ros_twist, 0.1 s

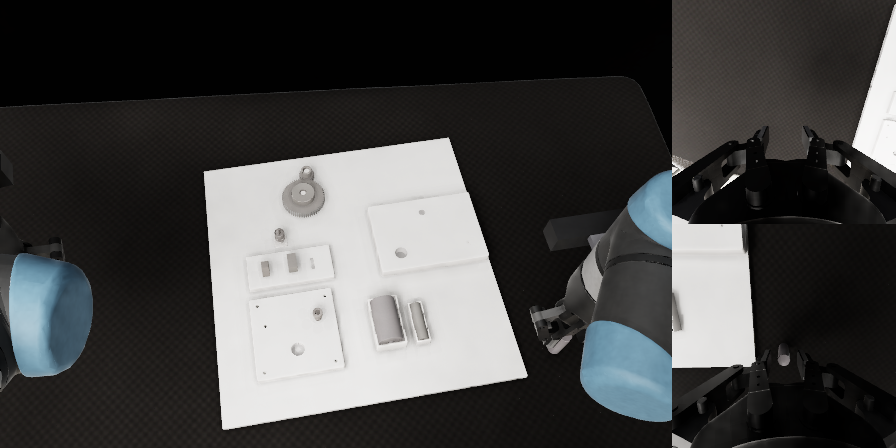R 403 -292 56, 0 0 -100, 15 -99 0, 34. L 422 331 141, 0 0 -100, 28 -96 0, 42. Camera 153 -8 760, 50 0 -87, -1 -100 0

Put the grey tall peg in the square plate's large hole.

right_twist: {linear: {x: 0.000, y: -0.004, z: 0.018}, angular: {x: 0.00, y: 0.00, z: 0.00}}
right_gripper: {position: 0.034}
left_twist: {linear: {x: 0.000, y: 0.000, z: 0.000}, angular: {x: 0.00, y: 0.00, z: 0.00}}
left_gripper: {position: 0.042}
